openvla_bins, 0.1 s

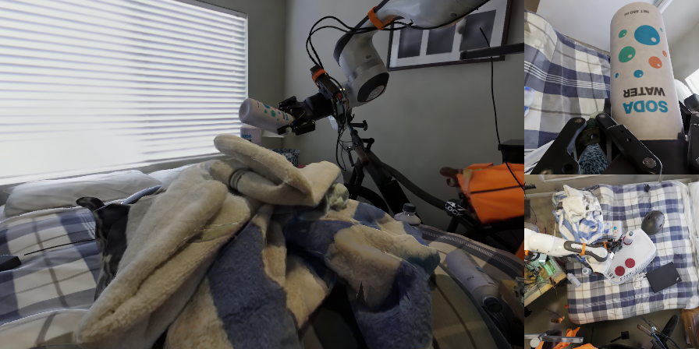R 38 -149 822, -92 38 -7, -35 -72 60, 66. Camera 479, 1 -97 -24

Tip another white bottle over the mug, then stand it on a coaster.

127 129 128 127 129 128 73
